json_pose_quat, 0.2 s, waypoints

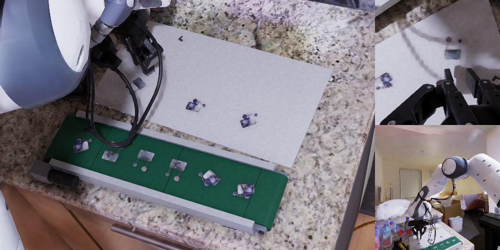R 633 70 43, 1 1 -100, 71 70 1, 24. Camera 9 -204 863, 51 19 -84, 10 -98 -16
{"arm": {"position": [0.633, 0.070, 0.043], "rotation": [0.002, 0.387, 0.922, 0.004], "gripper": 0.024}}

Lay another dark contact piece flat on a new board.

{"arm": {"position": [0.689, 0.033, 0.040], "rotation": [-0.001, 0.395, 0.919, -0.002], "gripper": 0.025}}
